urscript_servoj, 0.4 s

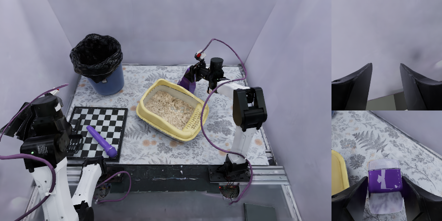R joints 9 113 75 20 -33 -9, 531 -135 166, 70 66 -26, 68 -73 0, 53. L joints 9 37 76 -70 -57 54, 44 473 395, 32 91 -28, 7 -31 -95, 45. Camera -193 19 887, 54 -2 -84, -1 -100 2
servoj([0.1514, 1.9728, 1.3065, 0.3458, -0.5789, -0.1611]) # right
rq_move(94) # right
servoj([0.1653, 0.6435, 1.3218, -1.2172, -0.9956, 0.9420]) # left
rq_move(120) # left

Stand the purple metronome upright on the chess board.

servoj([0.1470, 1.9331, 1.3683, 0.2352, -0.5853, -0.1720]) # right
rq_move(219) # right
rq_move(117) # left
